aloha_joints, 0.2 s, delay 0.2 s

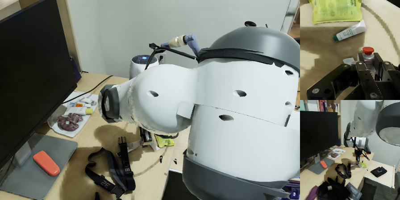R joints -141 -57 122 -116 70 132 -94, 544 -186 63, 2 -2 -100, -56 83 -2, 21. Camera 284 386 779, 29 -71 -64, -92 -38 0
[-2.467, -1.003, 2.137, -2.023, 1.222, 2.305, -1.640, 0.24]

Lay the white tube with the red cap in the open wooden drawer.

[-2.440, -0.969, 2.116, -2.068, 1.198, 2.285, -1.657, 0.00]
